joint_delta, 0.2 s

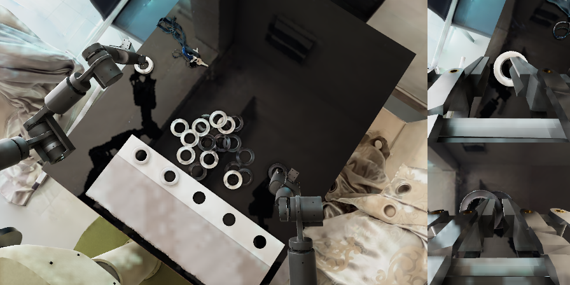R joints -30 68 34 -73 42 81 38, 598 -284 36, 40 1 -92, 2 -100 0, 10. L joints -130 -95 110 -74 6 95 -40, 637 396 61, 37 14 -92, 36 -93 0, 29. Camera 365 -145 1202, 16 11 -98, 58 -82 0

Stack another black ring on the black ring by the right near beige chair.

R494470505488502493506497 L500500500500500500500502
